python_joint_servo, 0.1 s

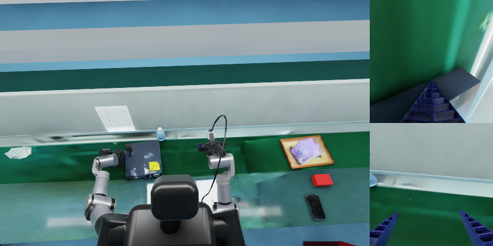R joints -27 -11 -8 -115 -13 81 -93, 533 -225 218, 79 11 -60, 15 -99 1, 103. L joints -38 35 -7 -55 48 55 3, 547 335 26, 50 -10 -86, 87 9 49, 0. Camera -139 -49 1429, 56 -2 -83, -5 -100 0
right.servo_j([-0.475, -0.184, -0.144, -2.003, -0.236, 1.414, -1.619])
right.gripper.move(0.103)
left.servo_j([-0.659, 0.617, -0.123, -0.963, 0.834, 0.955, 0.048])
left.gripper.move(0.000)

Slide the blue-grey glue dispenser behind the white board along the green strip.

left.servo_j([-0.666, 0.617, -0.134, -0.986, 0.824, 0.994, 0.020])
